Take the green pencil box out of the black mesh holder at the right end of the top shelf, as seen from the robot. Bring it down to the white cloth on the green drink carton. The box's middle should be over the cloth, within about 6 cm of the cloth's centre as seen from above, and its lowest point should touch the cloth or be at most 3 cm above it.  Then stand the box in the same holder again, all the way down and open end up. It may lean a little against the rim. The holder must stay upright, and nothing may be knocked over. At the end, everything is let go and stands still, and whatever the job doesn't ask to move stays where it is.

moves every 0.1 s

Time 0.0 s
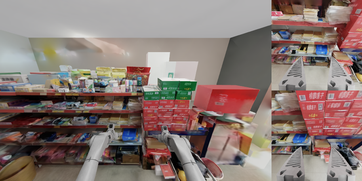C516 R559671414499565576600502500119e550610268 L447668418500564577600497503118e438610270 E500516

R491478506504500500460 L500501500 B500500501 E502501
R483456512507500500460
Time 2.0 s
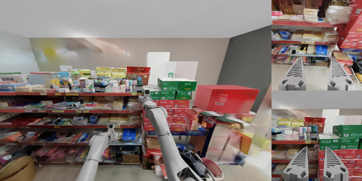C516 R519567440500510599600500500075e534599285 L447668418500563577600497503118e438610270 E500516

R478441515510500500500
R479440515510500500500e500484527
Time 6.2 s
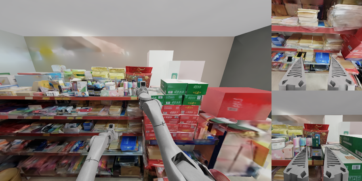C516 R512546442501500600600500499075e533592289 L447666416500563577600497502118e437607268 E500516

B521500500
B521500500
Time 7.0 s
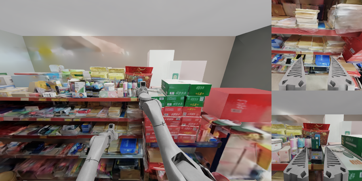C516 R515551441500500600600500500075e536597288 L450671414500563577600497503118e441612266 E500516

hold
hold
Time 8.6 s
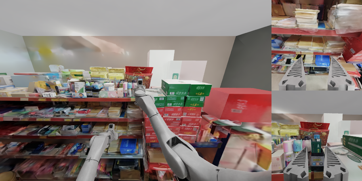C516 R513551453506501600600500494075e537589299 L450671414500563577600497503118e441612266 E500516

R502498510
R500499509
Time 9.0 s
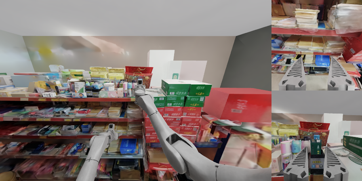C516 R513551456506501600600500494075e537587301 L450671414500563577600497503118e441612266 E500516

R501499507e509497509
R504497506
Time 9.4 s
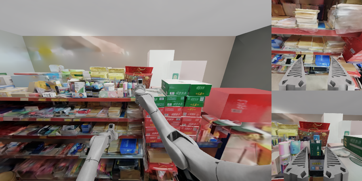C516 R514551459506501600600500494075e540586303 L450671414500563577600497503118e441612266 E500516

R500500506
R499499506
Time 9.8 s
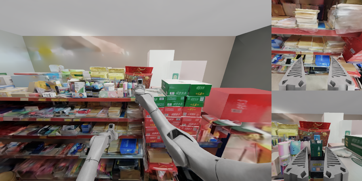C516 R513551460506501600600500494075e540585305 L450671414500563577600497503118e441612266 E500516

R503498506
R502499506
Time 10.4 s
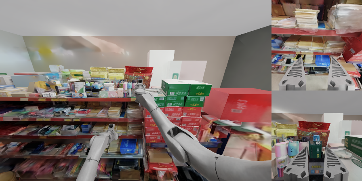C516 R514550463506500600600500494075e541584306 L450671414500563577600497503118e441612266 E500516

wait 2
R499500500501500500494
R499500500500500500494
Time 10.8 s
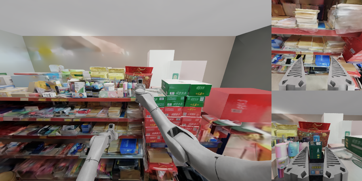C516 R514550463506500600600500494072e541584306 L450671414500563577600497503118e441612266 E500516

R499502500500500500488
R500502501500500500488
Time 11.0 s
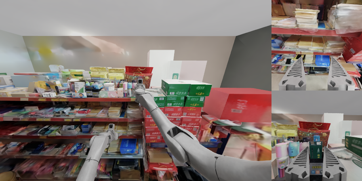C516 R513550463506500600600500494060e541584306 L450671414500563577600497503118e441612266 E500516

R501501501500500500488
R501501500500500500488
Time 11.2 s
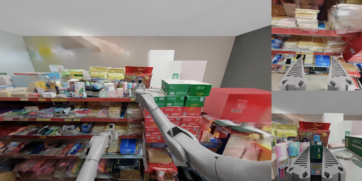C516 R513550463506500600600500494055e541584306 L450671414500563577600497503118e441612266 E500516

R501501500500500500488
R501501501500500500488
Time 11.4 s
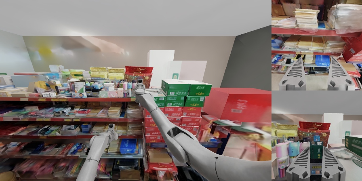C516 R513550463506500600600500494054e541584306 L450671414500563577600497503118e441612266 E500516

R501501501500500499494
R501501501500501499494
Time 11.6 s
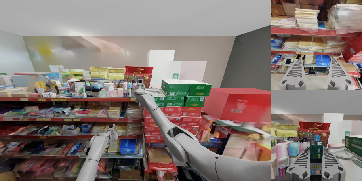C516 R513550463506500600600500494054e541584306 L450671414500563577600497503118e441612266 E500516

R503489500500501500494
R505477499500500500504
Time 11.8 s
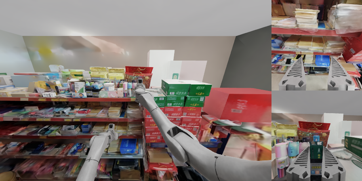C516 R514548462506500600600500494054e541583307 L450671414500563577600497503118e441612266 E500516

R505460497
R502453496
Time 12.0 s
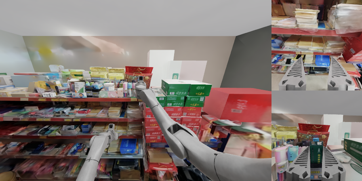C516 R515543462506500600600500494054e541581308 L450671414500563577600497503118e441612266 E500516

R500443494
R498437493
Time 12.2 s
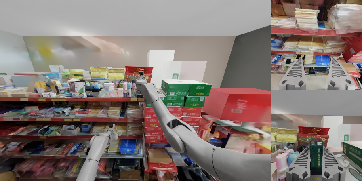C516 R516531461506501600600499494054e540575312 L450671414500563577600497503118e441612266 E500516

R508439500
R517445508
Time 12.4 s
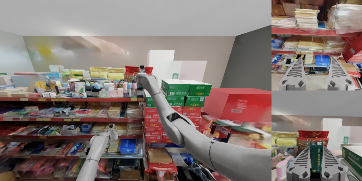C516 R518520461506500600600500494054e540569315 L450671414500563577600497503118e441612266 E500516

R518468510
R514486508
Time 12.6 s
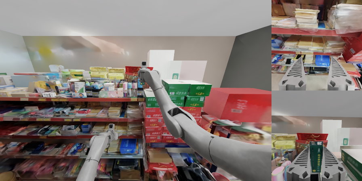C516 R521515463506500600600500494054e541565317 L450671414500563577600497503118e441612266 E500516

R513499508e514496507
R514499508e514497507
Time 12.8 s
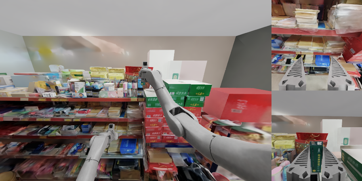C516 R524515464506500600600500494054e543565318 L450671414500563577600497503118e441612266 E500516

R516497508
R513497507
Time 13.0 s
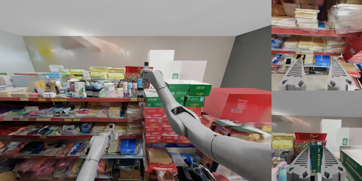C516 R526515466506500600600499494054e545565319 L450671414500563577600497503118e441612266 E500516

R514498507
R514498507
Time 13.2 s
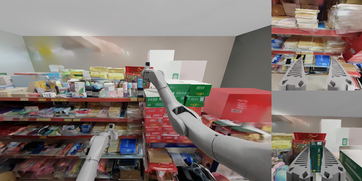C516 R529516467506500600600499494054e547565320 L450671414500563577600497503118e441612266 E500516

R509498505
R508497505
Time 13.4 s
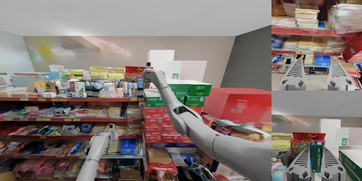C516 R531516468506500600600499494054e548565320 L450671414500563577600497503118e441612266 E500516

R510497507
R514498508
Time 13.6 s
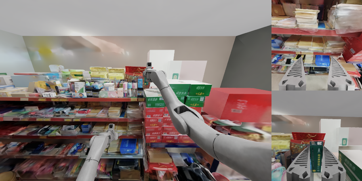C516 R533516469506500600600499494054e549564320 L450671414500563577600497503118e441612266 E500516

R514498508
R514498508
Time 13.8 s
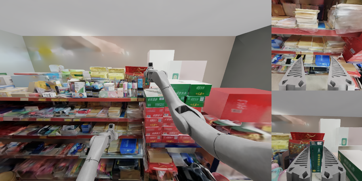C516 R536516471506500600600499494054e551564321 L450671414500563577600497503118e441612266 E500516

R514498507
R514498507
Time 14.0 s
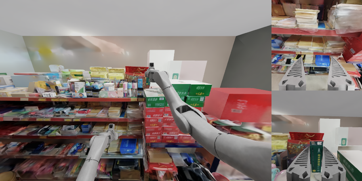C516 R538517472506500600600499494054e552564321 L450671414500563577600497503118e441612266 E500516

R513497508
R509497505
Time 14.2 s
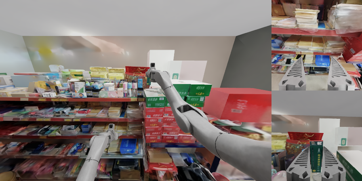C516 R541517473506500600600499494054e553563322 L450671414500563577600497503118e441612266 E500516

R509499505
R510501506
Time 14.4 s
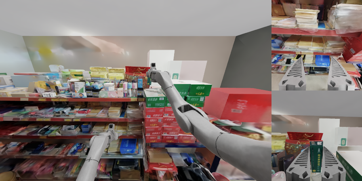C516 R542517474506500600600499494054e554563322 L450671414500563577600497503118e441612266 E500516

R513504507
R513504507
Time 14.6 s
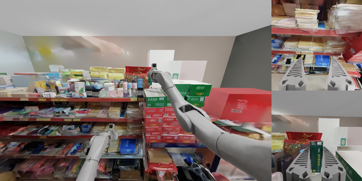C516 R545518476506500600600499494054e555563322 L450671414500563577600497503118e441612266 E500516

R513505507
R513506507
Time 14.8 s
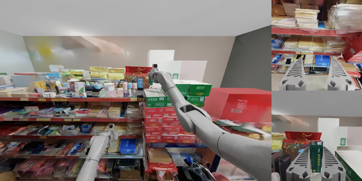C516 R547519477506500600600499494054e557563322 L450671414500563577600497503118e441612266 E500516

R513506507
R513506506
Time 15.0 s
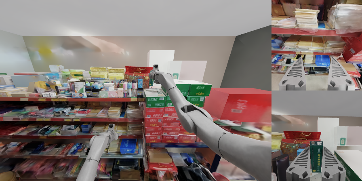C516 R549520478506500600600500494054e558564322 L450671414500563577600497503118e441612266 E500516

R509504504
R507505503
